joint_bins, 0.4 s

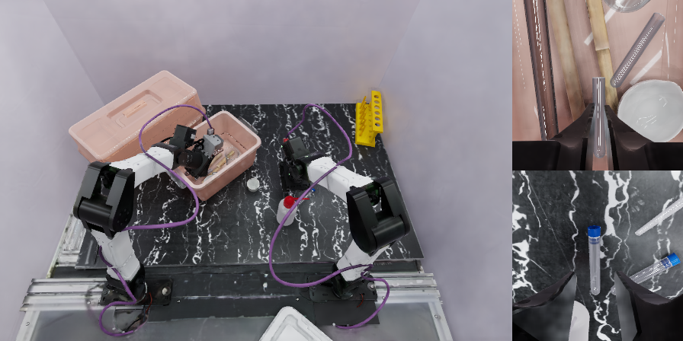R joints 23 95 61 -32 6 14, 322 -179 46, 40 5 -92, 13 -99 0, 38. L joints -19 108 71 -20 16 24, 400 131 39, 39 -43 -81, -74 -67 0, 11. Camera -153 -28 897, 54 -3 -84, -2 -100 2

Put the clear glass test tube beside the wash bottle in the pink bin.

129 131 125 132 127 127 106 128 128 128 128 128 128 62
